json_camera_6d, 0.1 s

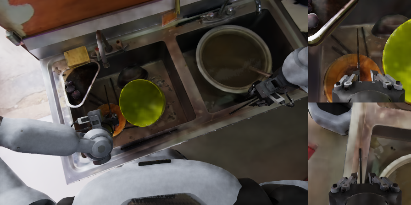R 371 -3 777, -5 29 95, -48 -85 23, 27. L -194 56 895, -5 -26 97, 98 -22 0, 27. Camera 814, 0 -28 -96
{"right": {"position": [0.371, -0.003, 0.777], "rotation": [-0.877, 0.443, -0.183, -0.477, -0.847, 0.234], "gripper": 0.027}, "left": {"position": [-0.194, 0.056, 0.895], "rotation": [-0.212, -0.942, -0.262, 0.976, -0.218, -0.005], "gripper": 0.027}}

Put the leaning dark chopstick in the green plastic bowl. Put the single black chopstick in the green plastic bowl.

{"right": {"position": [0.371, -0.001, 0.778], "rotation": [-0.876, 0.446, -0.185, -0.480, -0.844, 0.238], "gripper": 0.026}, "left": {"position": [-0.210, 0.061, 0.914], "rotation": [-0.210, -0.917, -0.340, 0.971, -0.237, 0.039], "gripper": 0.026}}
